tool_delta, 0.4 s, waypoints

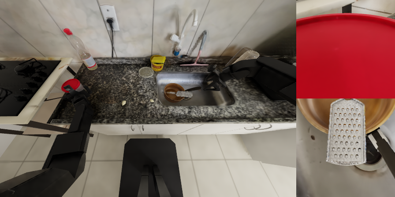R 377 426 348, -45 88 13, 35 3 94, 75. L -502 474 346, -64 11 76, 77 0 64, 97. Base. Camera 520, 0 87 50, 100 0 0

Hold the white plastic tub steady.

R500500500501500501501 L500500500499500499460 B500500500
